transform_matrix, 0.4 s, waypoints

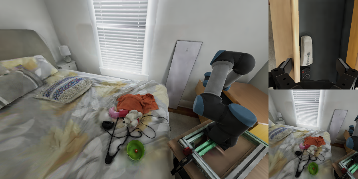R 369 -661 36, -35 -45 -82, -50 -65 57, 85. Camera -61 661 696, 75 -35 -57, -41 -91 3
matrix: 0.791 -0.503 -0.348 0.369 -0.612 -0.648 -0.453 -0.661 0.003 0.571 -0.821 0.036; gripper: 0.085

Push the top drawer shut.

matrix: 0.791 -0.489 -0.367 0.350 -0.611 -0.634 -0.473 -0.683 -0.001 0.599 -0.801 0.032
